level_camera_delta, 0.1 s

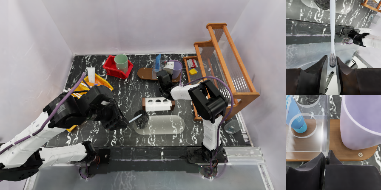R 131 785 604, 16 35 92, 99 -1 -17, 4. L -83 569 211, 48 83 29, 77 -55 32, 12. Camera 849, -2 86 51, 100 2 0

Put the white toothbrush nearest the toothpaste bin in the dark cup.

R499503496500498500496 L500500500500500500488
